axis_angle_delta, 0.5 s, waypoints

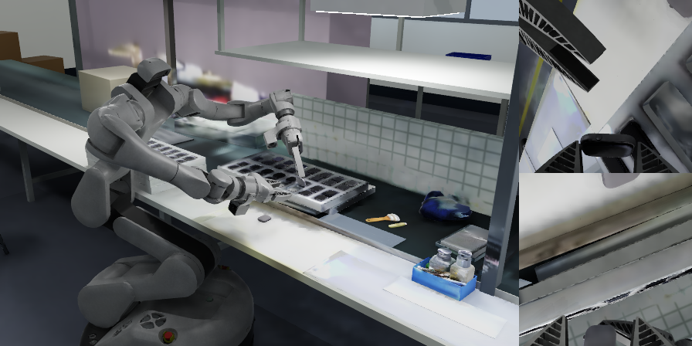R 467 19 128, 33 89 -31, -81 44 38, 52. L 511 95 154, 44 -63 -64, -14 65 -74, 43. Camera 974 -1606 810, -32 88 -34, 94 34 0

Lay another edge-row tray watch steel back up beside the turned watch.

right position: 2.2 -0.2 1.2; rotation: 0.95 0.02 -0.30 16.0; gripper: 5.3
left position: 1.6 -1.2 0.4; rotation: -0.75 0.58 0.33 21.0; gripper: 3.8
